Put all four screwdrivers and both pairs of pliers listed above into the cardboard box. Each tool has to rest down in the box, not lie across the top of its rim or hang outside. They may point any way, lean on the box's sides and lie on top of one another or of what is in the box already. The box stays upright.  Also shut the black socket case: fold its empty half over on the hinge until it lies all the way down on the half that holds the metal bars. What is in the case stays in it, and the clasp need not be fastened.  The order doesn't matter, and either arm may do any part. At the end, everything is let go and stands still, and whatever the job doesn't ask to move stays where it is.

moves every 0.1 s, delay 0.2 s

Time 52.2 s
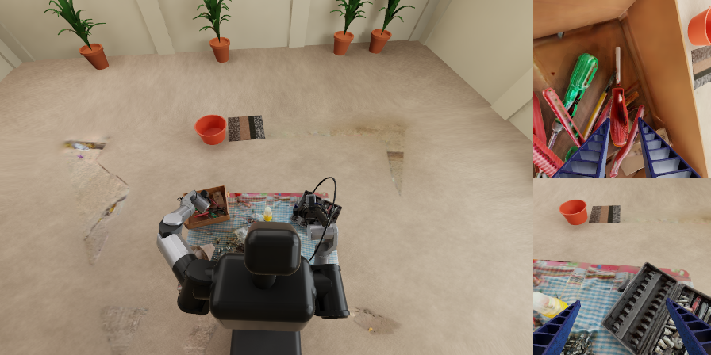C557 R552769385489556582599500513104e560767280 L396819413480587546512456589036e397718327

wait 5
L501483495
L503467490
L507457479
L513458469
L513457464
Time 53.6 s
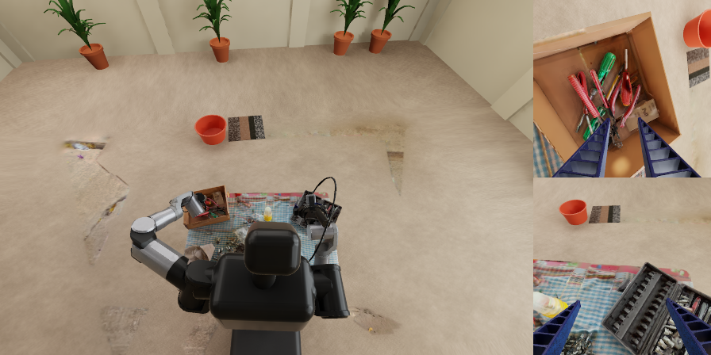C557 R552769385489556582599500513104e560767280 L398791394480587545511456589036e382697313

L506493494
L502501498
hold
hold
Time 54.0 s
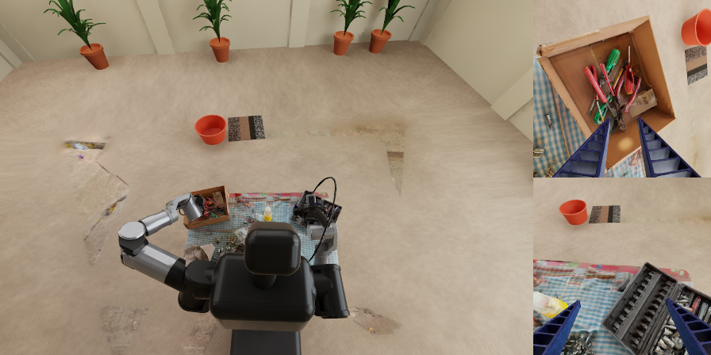C557 R552769385489556582599500513104e560767280 L400785389480587546512456589036e379692308

hold
R499501500e500500501
R495504501498501501500e500500502
R490509502496502503500e501499505
R485512504495502504500e502499508
R482516504494503504500e502498509
R478519504493503504500e502498511
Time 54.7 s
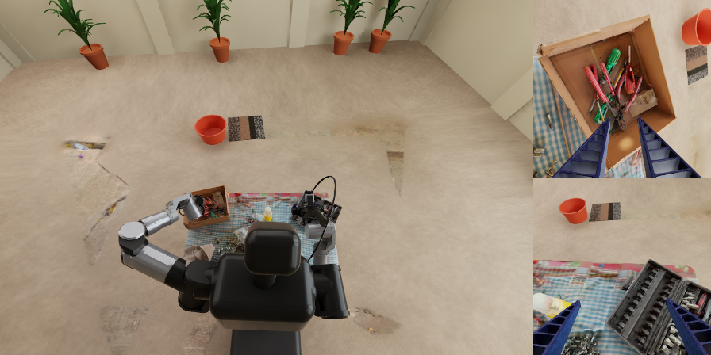C557 R548772386489560580599505510104e560767282 L400785389480587546512456589036e379692308

R476522503492504504500e502497512
R476524502492506503500e502497514
R476526501492507502500e503496515
R478528499492507501500e503496516
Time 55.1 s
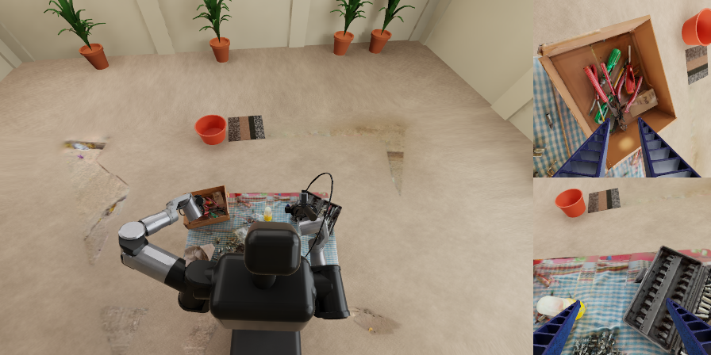C557 R539781388491567574599513501104e561766287 L400785388480587546512456589036e379692308

R482529499492508500500e502495517
R486528498493510498500e502494517
R491527498495511496500e502494517
R495526498497510495500e503494516
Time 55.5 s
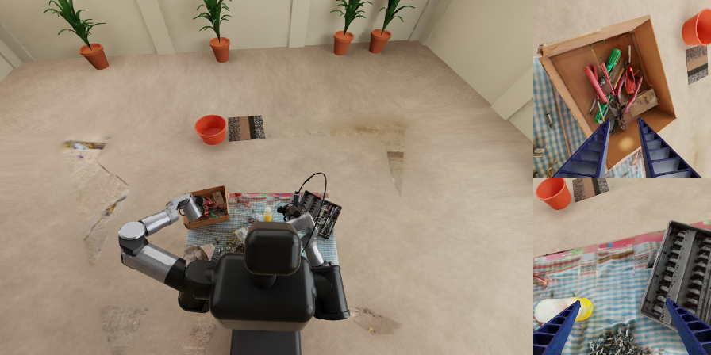C557 R532792388500574567598514485104e562764293 L400785388480587546512456589036e379692308

R500524498499511494500e503494515
R504520499500511493500e502493515
R507517501502510493500e502493514
R511514503504510493500e503494512
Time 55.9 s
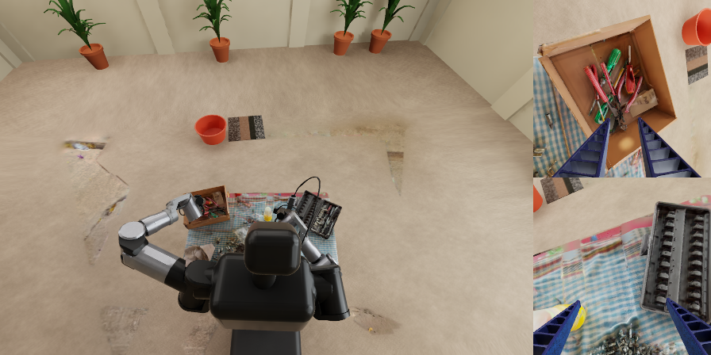C557 R531802387516576564595507468104e563761299 L400785388480587546512456589036e379692308

R512512502505509494500e503494511
R512508503505508494500e503494510
R513506504505506494500e502495508
R511503504505505495500e502496506
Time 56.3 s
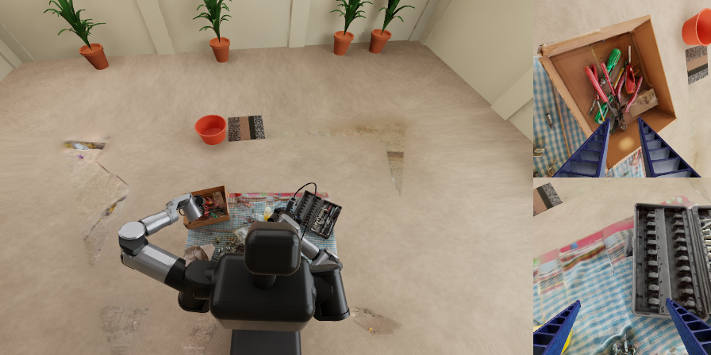C557 R536807388531569565589502455104e564759304 L400785388480587546512456589036e379692308

R508502503504504497500e501497505
R505501502502502498500e501498503
R503500501e501499501
hold
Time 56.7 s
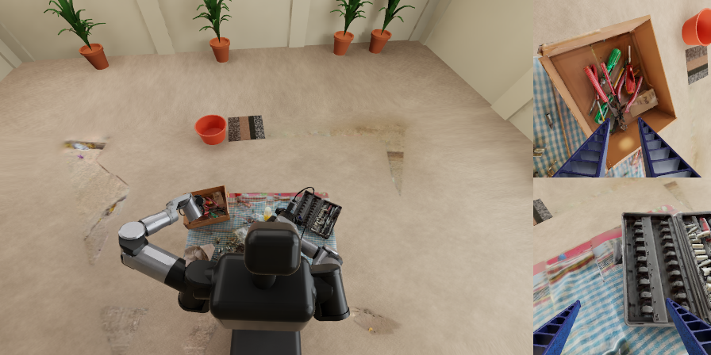C557 R539808389538565566587500450104e565758306 L400785388480587546512456589036e379692308

hold
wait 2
R502505503500500500478
R503511504500500500478
R504514505500500500466
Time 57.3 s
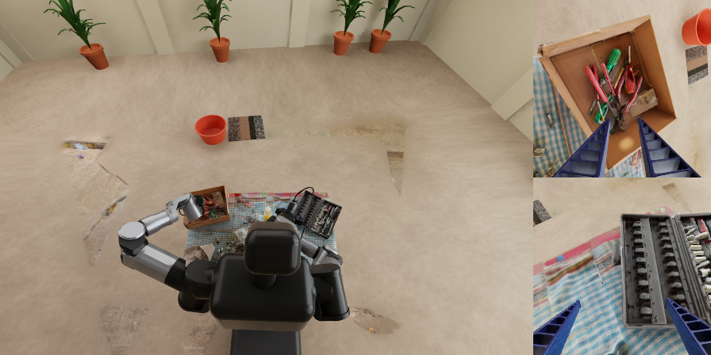C557 R540809390538564566587500450089e565758306 L400785388480587546512456589036e379692308

R504514504500500500477
R504514504500500500466
R504514504500500500476
R503514503500500500471
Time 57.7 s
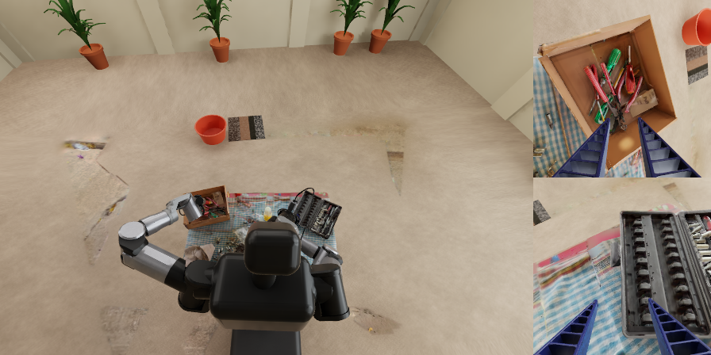C557 R541813392538564567587500450051e564758306 L400785388480587546512456589036e379692308

R503515503500500500482
R502516503499500500491
R503517504
R501512503
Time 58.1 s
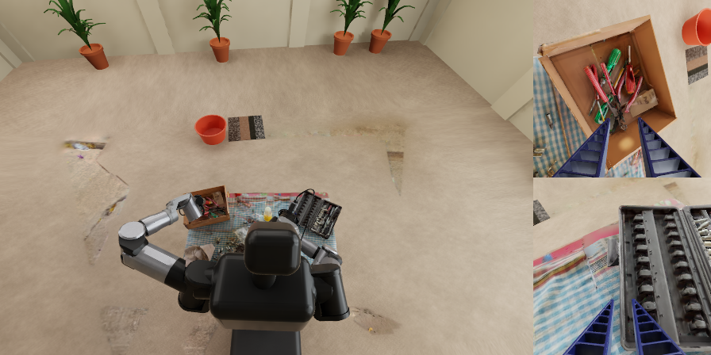C557 R543819393538564567587500450023e564758306 L400785388480587546512456589036e379692308

R500508500
R498504500e501497504
R498502500e502497504
hold
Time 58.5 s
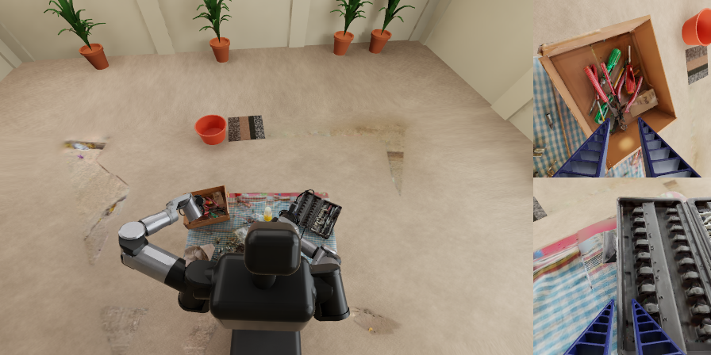C557 R543823394538564566587500450023e563758306 L400785388480587546512456589036e379692308

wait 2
R500501499
R500502499
R500503500
R500503500
R499503500
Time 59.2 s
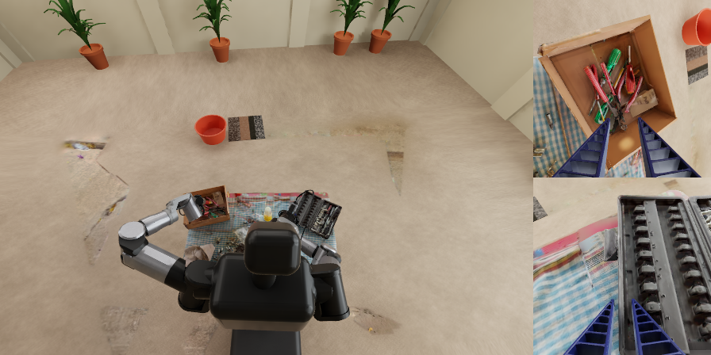C557 R543824394538564566587500450023e563757307 L400785388480587546512456589036e379692308

R498503500
R498503500
R500500500
R500500500
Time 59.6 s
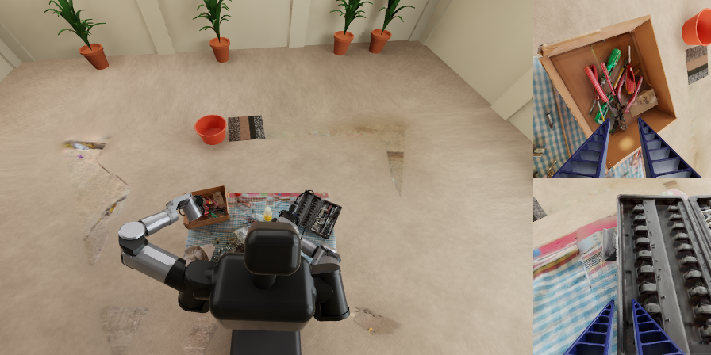C557 R544824394539564567587500450023e563757307 L400785388480587546512456589036e379692308

hold
hold
hold
R499500500
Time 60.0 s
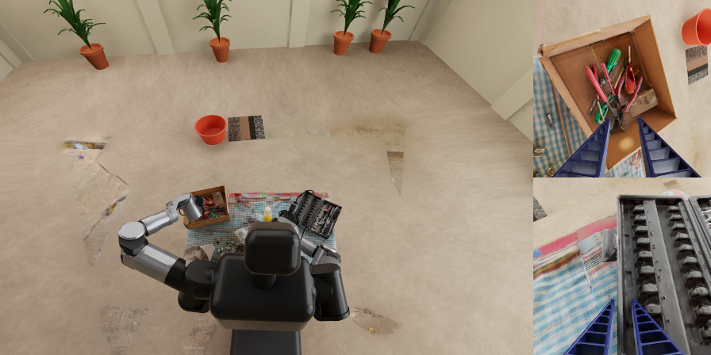C557 R544824395538564566587500450022e563757307 L400785388480587546512456589036e379692308

R498500501
R498500500500500500495
R498500500500500500495
R498500500500500500492
R499500500500500500492
R499500500500500500493
R499500500500500500495
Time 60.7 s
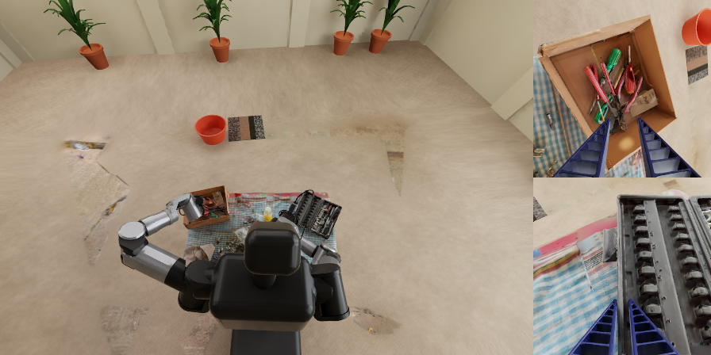C557 R543824395539564566587500450013e563757308 L400785388480587546512456589036e379692308

R499500500500500500495
R500501500500500500495
R500501500500500500495
R500500500500500500495
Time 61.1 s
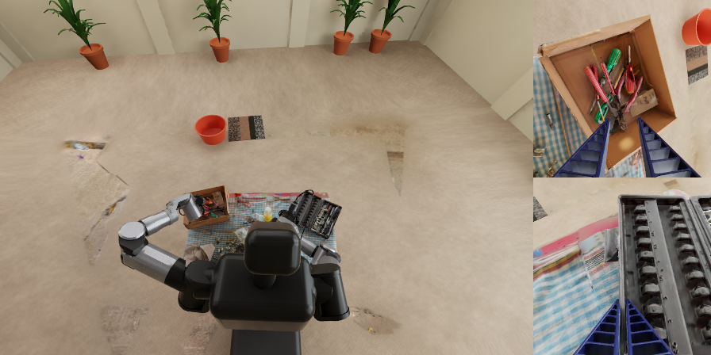C557 R543824395538564567587500450010e563757307 L400785388480587546512456589036e379692308

R500497500501500502506
R500493500503500505500
R500488500505500510500
R500486500507500512500
R501483499509500514500
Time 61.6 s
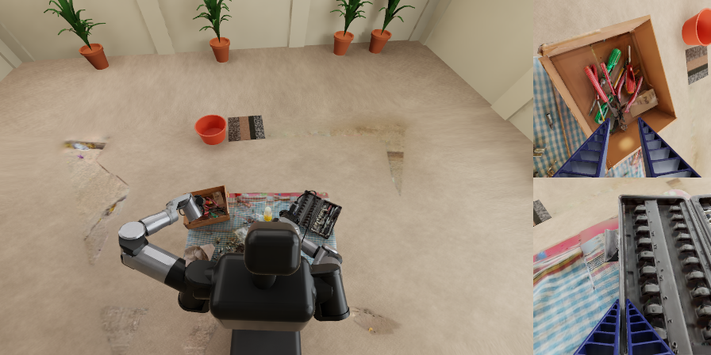C557 R543821395532564570586510451010e568758304 L400785388480587546512456589036e379692308

R502481499510500515500
R504480498510500516500
R505479498510501516500
R506480497510501516500
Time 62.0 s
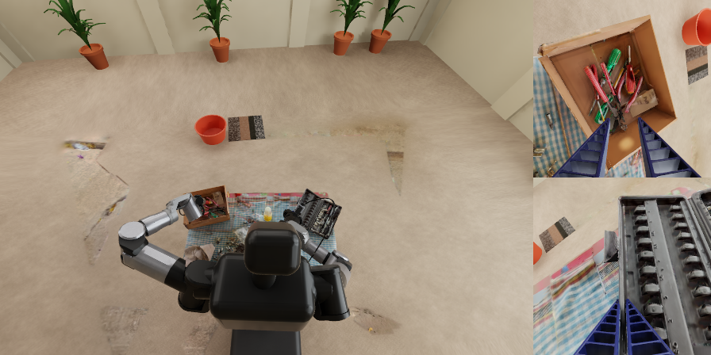C557 R544814394519559579581536453009e578757295 L400785388480587546512456589036e379692308

R507481496510501516500
R508481495510501516500
R509482495510501516500
R510483494510501515500
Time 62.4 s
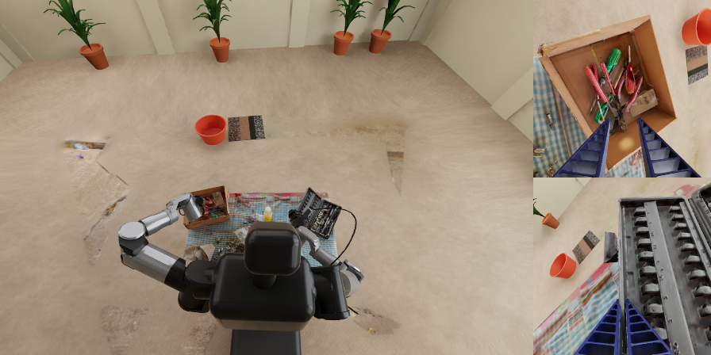C557 R546807393509550586571557459009e586756286 L400785388480587546512456589036e379692308

R511484494510501515500
R512485493510501516500
R513485493510502516500
R515487492510502515500
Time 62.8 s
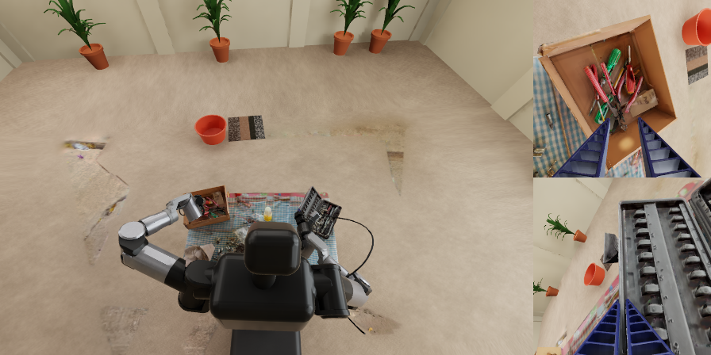C557 R550800391500537593555578469009e588756272 L400785388480587546512456589036e379692308

R515488492510502516500
R518489492509502516500e473509464
R519490491509502515500e459513466
R521492490509502515500
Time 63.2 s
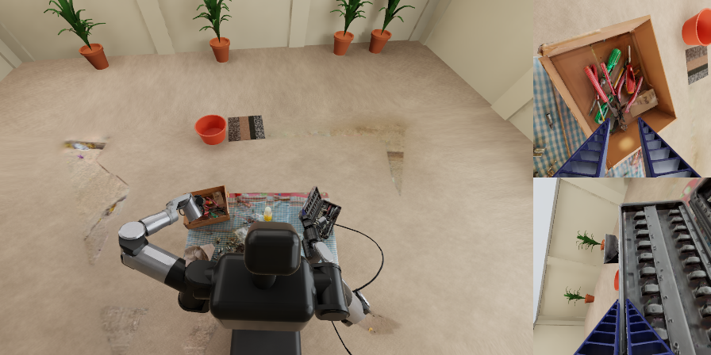C557 R555795387495522597534592480009e580759258 L400785388480587546512456589036e379692308

R523492490509503516500
R526494489509503516500
R527496489508503515500
R519498493504502509500
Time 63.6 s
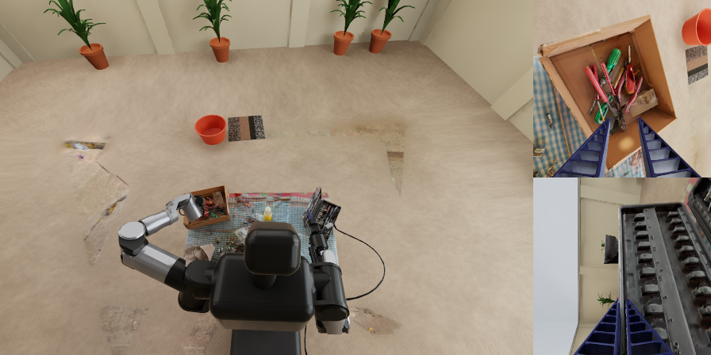C557 R562792383494507600511599494009e563763251 L400785388480587546512456589036e379692308

R516500494503502506500
R515501494504501507500
R516501494504501507500e510499501
R513501495503502506500e514498500
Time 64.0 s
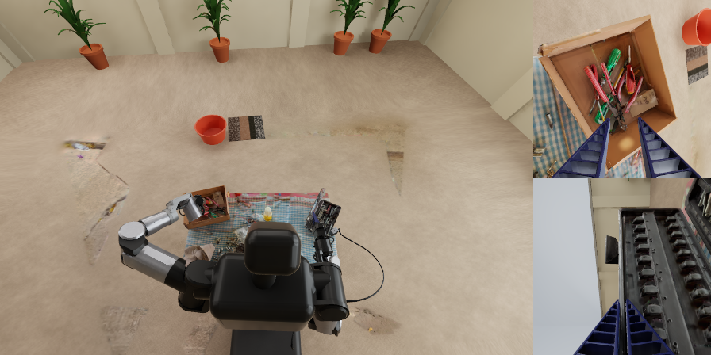C557 R569791379495498600497600502009e558764251 L400785388480587546512456589036e379692308

R509502495501500504500
R505502496501499503500
R506502497
R506503497501501502500
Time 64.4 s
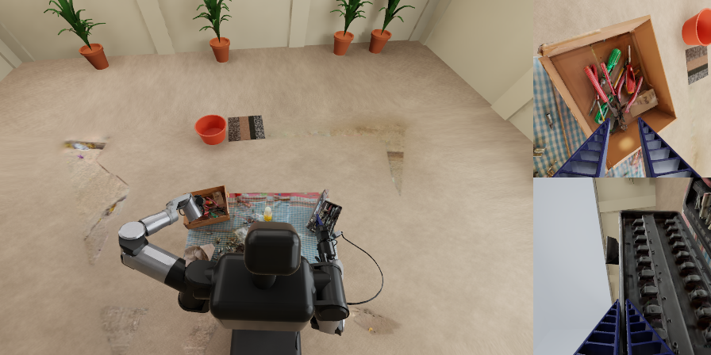C557 R573791378496495600491600505010e560764251 L400785388480587546512456589036e379692308

R507503497
R507503497501501502500e512498500
R506503498e514497500
R502503498
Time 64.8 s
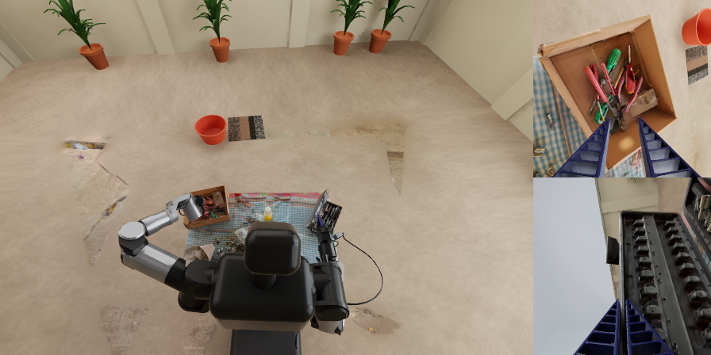C557 R575791377497492600488599507010e561764252 L400785388480587546512456589036e379692308

R500502499
R501502499
R501502499
R501502499
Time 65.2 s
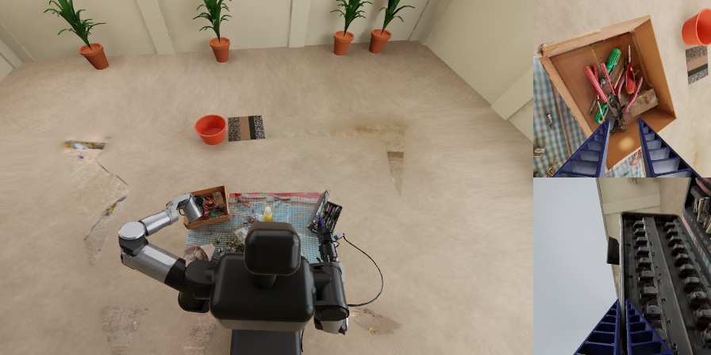C557 R575791376497492600488599507010e564763251 L400785388480587546512456589036e379692308

R500502499
R500502499
hold
R500502500500500500540
R500502500500500500540
R500499500500499500535
R499497501500499500515
R499498501501500500505
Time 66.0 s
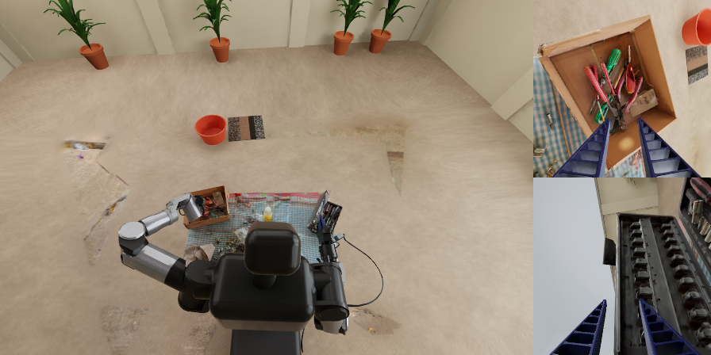C557 R576793376497493600488599506051e564763251 L400785388480587546512456589036e379692308

hold
hold
hold
R499502498494499494511
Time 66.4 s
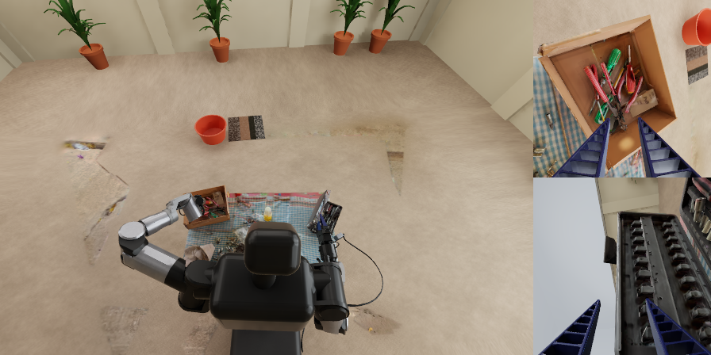C557 R575792376497493600488599507056e565763250 L400785388480587546512456589036e379692308

R498505495488499488511
R493503494487498486516
R489502495488498486511
R487502496488498485517
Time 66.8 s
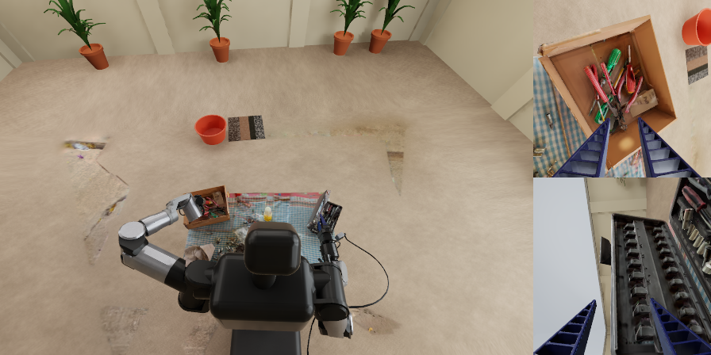C557 R575795375496508600501600492071e570759246 L400785388480587546512456589036e379692308

R487503497487498486512
R486504498487497486515
R485505499487497486509
R484507500488497487509
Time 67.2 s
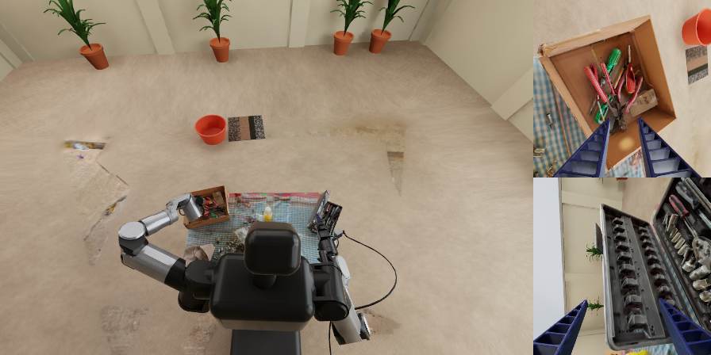C557 R572797374499529596523593472091e583752245 L400785388480587546512456589036e379692308

R484509501488497486505e526490529
R488512500488498488500
R490512500490498490500
R498511497495499495483
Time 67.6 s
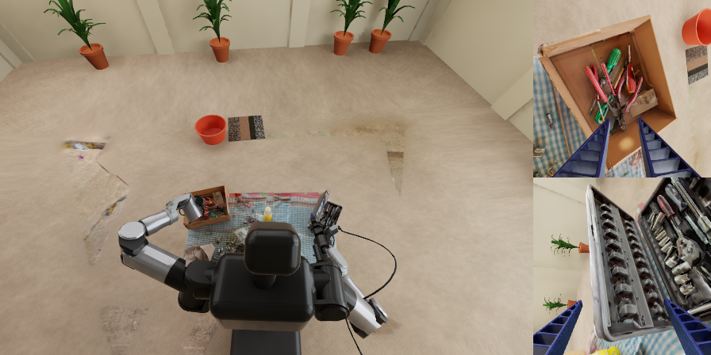C557 R568801374504546589540581456100e596747253 L400785388480587546512456589036e379692308

R504508494499500500483
R514506491500502503479
R518501490500503505487
R520503489499503505488
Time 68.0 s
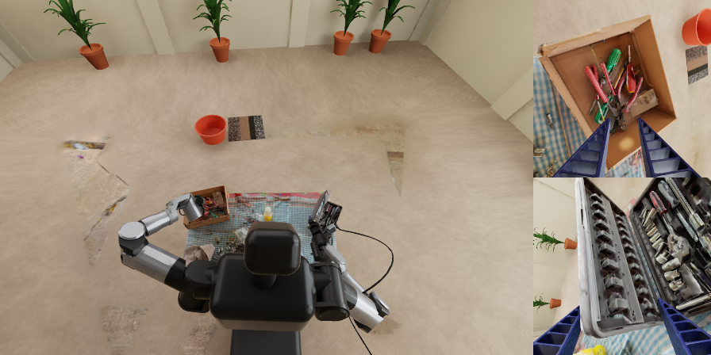C557 R568804372505549587541578454079e598745255 L400785388480587546512456589036e379692308

R518504490499503505494
R517506491500503504500
R517508491500503504500
R514505492500503504500
